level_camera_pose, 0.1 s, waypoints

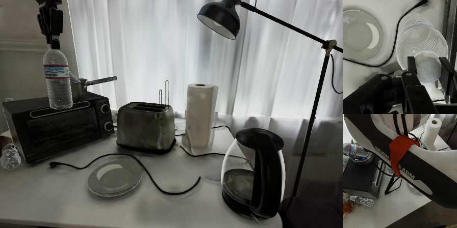R -350 -18 554, -1 100 -4, -76 2 65, 28. Camera 403, 1 33 95, 100 -2 0
R413495388499600496424502565028

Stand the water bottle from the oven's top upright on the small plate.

R423495383500600500424500565000
